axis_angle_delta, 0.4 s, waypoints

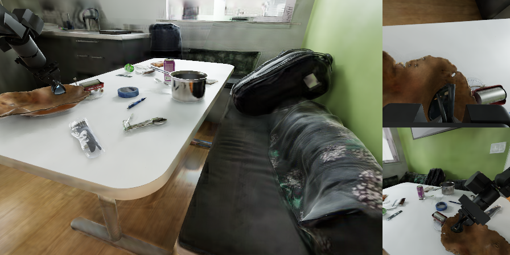R 391 314 87, 34 60 -72, 90 1 43, 14. Camera 190 -508 299, 68 55 -48, 65 -76 4

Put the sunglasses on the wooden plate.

position: -0.5 0.2 -0.5; rotation: 0.45 -0.67 -0.59 3.1; gripper: 1.0
